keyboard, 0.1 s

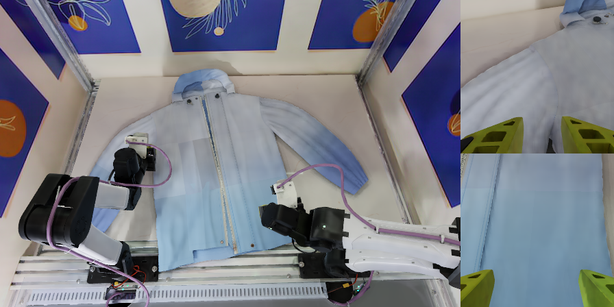R 128 764 273, -21 74 64, 96 5 26, 60. L -299 785 493, -2 38 92, 99 10 -2, 25. Camera 857, -1 86 51, 100 1 0

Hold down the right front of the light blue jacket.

R> a2 f3 s7 k1 e1 x1 L> x1
